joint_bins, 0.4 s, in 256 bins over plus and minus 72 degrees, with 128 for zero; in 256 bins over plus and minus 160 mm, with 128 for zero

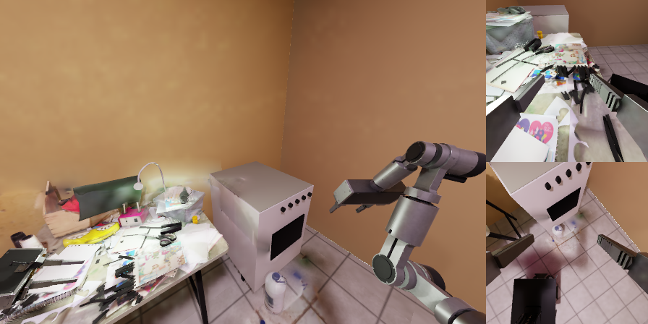R joints 166 -88 -75 -93 -13 137 -22, 597 -381 274, 50 0 -87, -1 -100 -1, 92. L joints -86 -31 67 -78 -114 88 78, 497 555 124, 44 -75 -50, -86 -50 0, 64. Torso joints 584. Base. Head 0 21. Camera 132 -1 640, 94 -1 -35, -1 -100 -1

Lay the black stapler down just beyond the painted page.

128 128 128 128 128 128 128 255 128 128 128 128 128 128 128 171 128 143 132 124 128 128
